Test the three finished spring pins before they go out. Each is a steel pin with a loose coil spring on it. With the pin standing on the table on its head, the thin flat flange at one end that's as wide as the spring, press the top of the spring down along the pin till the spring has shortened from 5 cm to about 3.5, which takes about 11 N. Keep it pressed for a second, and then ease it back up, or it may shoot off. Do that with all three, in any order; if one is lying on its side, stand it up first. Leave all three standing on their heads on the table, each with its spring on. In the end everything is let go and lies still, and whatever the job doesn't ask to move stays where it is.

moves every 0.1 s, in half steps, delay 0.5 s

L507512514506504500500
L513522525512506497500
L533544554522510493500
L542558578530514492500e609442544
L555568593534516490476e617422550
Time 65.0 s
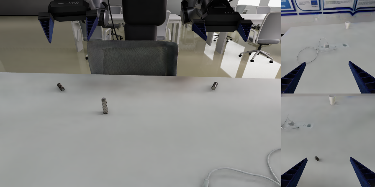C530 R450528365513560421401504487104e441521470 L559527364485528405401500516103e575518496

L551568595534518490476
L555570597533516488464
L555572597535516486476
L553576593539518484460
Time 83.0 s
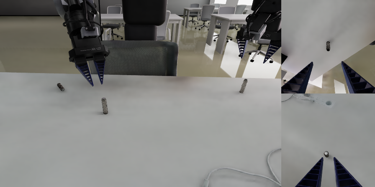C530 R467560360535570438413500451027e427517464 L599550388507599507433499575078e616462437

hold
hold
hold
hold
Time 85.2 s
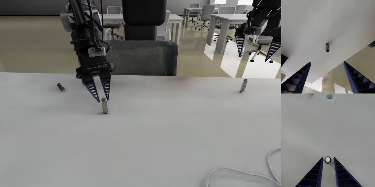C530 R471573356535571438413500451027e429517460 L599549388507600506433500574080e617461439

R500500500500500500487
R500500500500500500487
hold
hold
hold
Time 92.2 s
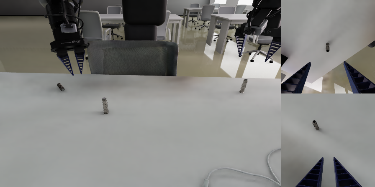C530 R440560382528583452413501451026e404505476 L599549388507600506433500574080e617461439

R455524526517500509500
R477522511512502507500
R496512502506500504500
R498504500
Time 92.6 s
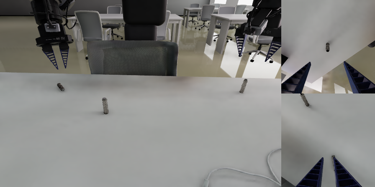C530 R420562397522590462413500451026e397498483 L599549388507600506433500574080e617461439

hold
hold
hold
hold
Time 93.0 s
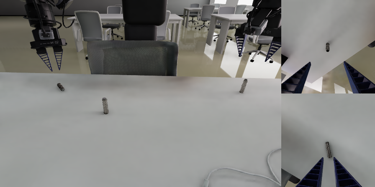C530 R414566400517594470413500451026e396496483 L599549388507600506433500574080e617461439

R502504498506498504500
R504508496512496507500
R509512487523494515500
R513518483533492520500
R521518475537488522500
R521522475537488524500
R519522477537488526500
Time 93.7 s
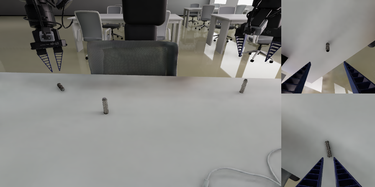C530 R414567400515596475414500450026e396497476 L599549388507600506433500574080e617461439

R517522481537488526500e565478376
R511520487533490522500e560472397
R504518492527492523500
R502514498519494515500
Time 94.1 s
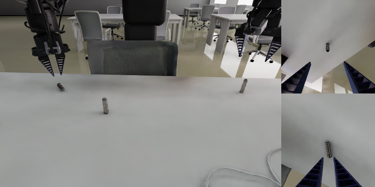C530 R417571397499600501417500444026e402497455 L599549388507600506433500574080e617461439

R502508500513496509500
R498504502506498504500
Re499488490
Re496490494
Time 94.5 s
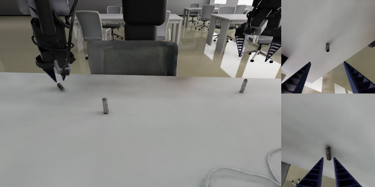C530 R419575394482596523421500438026e413494435 L599549388507600506433500574080e617461439

R498498496
hold
hold
hold
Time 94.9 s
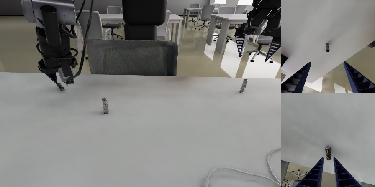C530 R419577394478593528422501437026e419494430 L599549388507600506433500574080e617461439

hold
R502512502
R500524504
R498534506
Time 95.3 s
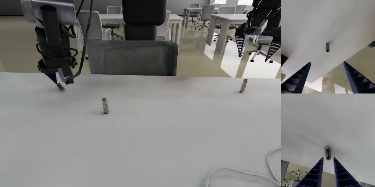C530 R419576394478593528423500437026e419493429 L599549388507600506433500574080e617461439

R494540508500498502500
R496532506
R496520506e502494494
R496508502e498490492
R492500498
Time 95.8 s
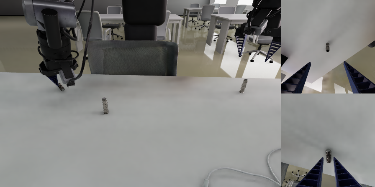C530 R419580394478594527423500437026e420493429 L599549388507600506433500574080e617461439

R496500498500500500474
R498500498500500500474
R500500500500500500487
R500500500500500500487
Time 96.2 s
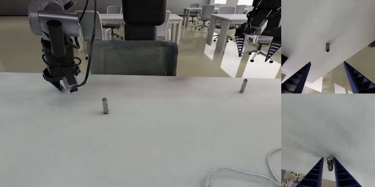C530 R419585395477593528423500436026e421494429 L599549388507600506433500574080e617461439

R500500500500500500487
hold
hold
hold
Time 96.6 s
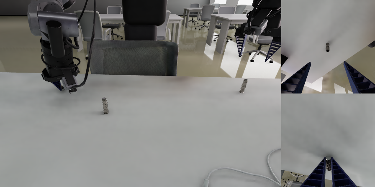C530 R419585395477593528423500436015e419493430 L599549388507600506433500574080e617461439

hold
R498496500496504496490
R496494498490506493490
R492486498477514483490
R494478498467520474490
R486474501458524472490
R488474505454524472490
R481476511455524474490
R475476513453526477490
R465478518453526479490
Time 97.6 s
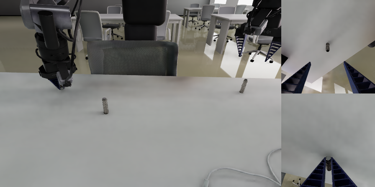C530 R417582394490598514417500444015e408492439 L599549388507600506433500574080e617461439

R459480520453524483490
R451482525451526487490
R450484529449528487490
R452492533449528489490
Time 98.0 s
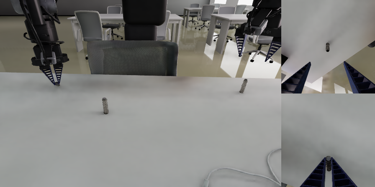C530 R412576395510596475407500463015e391486467 L599549388507600506433500574080e617461439

R452496533449528491490e550518613
R456500534450528495490e565532599
R458504536452528499490
R474508533458524498490
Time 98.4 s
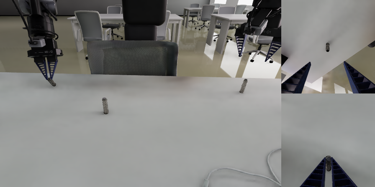C530 R405573397512582444402500478015e389482490 L599549388507600506433500574080e617461439

R484510531464520500490
R491510523476514501490
R495510516486510501490
R498502504494504500490
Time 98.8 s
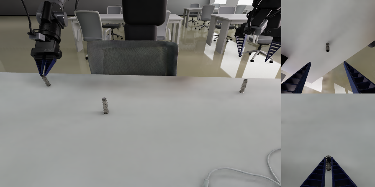C530 R396571403500551414400500499015e401488511 L599549388507600506433500574080e617461439

hold
hold
hold
hold
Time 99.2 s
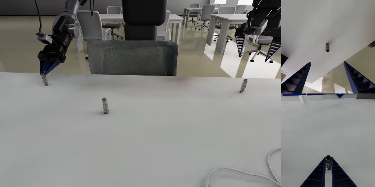C530 R394572407492536407400500509015e409493516 L599549388507600506433500574080e617461439

R500506500
R498512502
R500524508
R501530510
R501532512
R501530514
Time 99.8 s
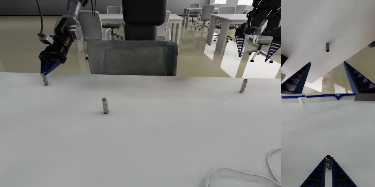C530 R394573406492536407400500509015e410494516 L599549388507600506433500574080e617461439

R501524512
R501520512
R501516512
R501516514
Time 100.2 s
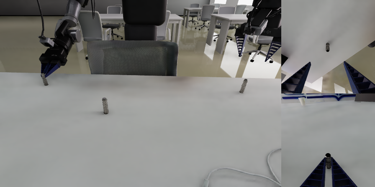C530 R394576407492534406400500508015e410496514 L599549388507600506433500574080e617461439

R501516514
R501516514
R501516514
R501516514
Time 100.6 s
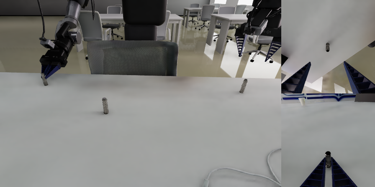C530 R394576406492534406400500508015e410497513 L599549388507600506433500574080e617461439

R501516514
R501516514
R501516514
R501516514
R501516514
R501516514
R501516514
R501516514
R501516514
R501516514
R501516514
R501516514
R501510512
R501504510
R500496506
R502488504
R502484504
R500484502
R498488502
R498490500
R498494502
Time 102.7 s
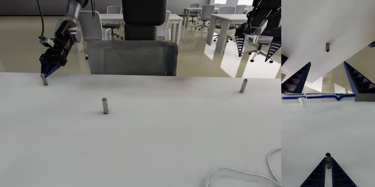C530 R394574406492535407400500508015e410495515 L599549388507600506433500574080e617461439

hold
hold
hold
hold
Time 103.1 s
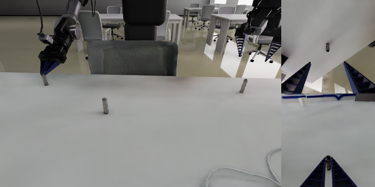C530 R394572406492536407400500508015e410494516 L599549388507600506433500574080e617461439

hold
R500500500500500500514
R500500500500500500512
R500500500500500500510
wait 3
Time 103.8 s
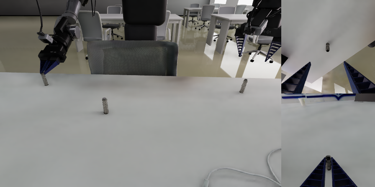C530 R394571407492536407400500509016e410494517 L599549388507600506433500574080e617461439

R501486510
R501470520
R505442546504500500526
R506422564510500499526
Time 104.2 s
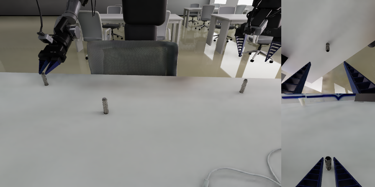C530 R394571407492536407400500509026e410492518 L599549388507600506433500574080e617461439

R505434554510500499540
R506454536506500500531
R503478516504500500518
R500494506
hold
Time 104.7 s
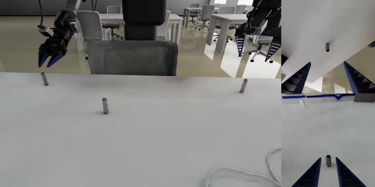C530 R395561415492540408400500509050e410485524 L599549388507600506433500574080e617461439

hold
hold
hold
hold
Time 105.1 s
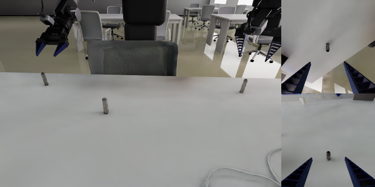C530 R395555419492543410400500508080e411476530 L599549388507600506433500574080e617461439

hold
hold
hold
hold
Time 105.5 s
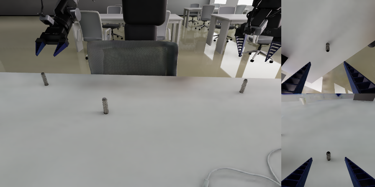C530 R395555419492543410400500509080e411476530 L599549388507600506433500574080e617461439

hold
hold
hold
hold
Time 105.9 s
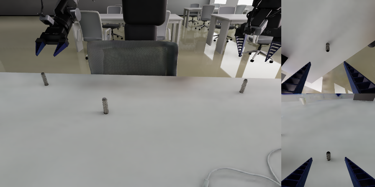C530 R395555419492543410400500509080e411476530 L599549388507600506433500574080e617461439

done
